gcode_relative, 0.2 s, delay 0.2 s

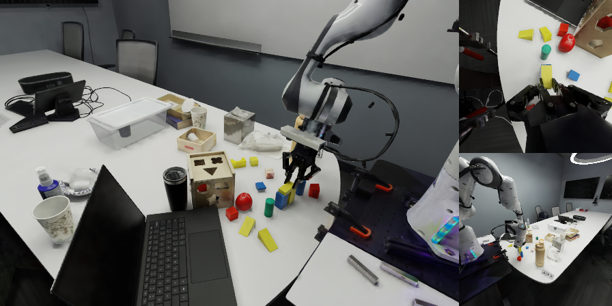R 378 -39 79, 6 42 -91, 99 -13 0, 28. Camera 120 598 609, 54 -65 -54, -76 -65 2

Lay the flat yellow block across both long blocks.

G91 G1 X0.9 Y-0.4 Z-0.9 A0.0 B0.0 C0.0 S68.7
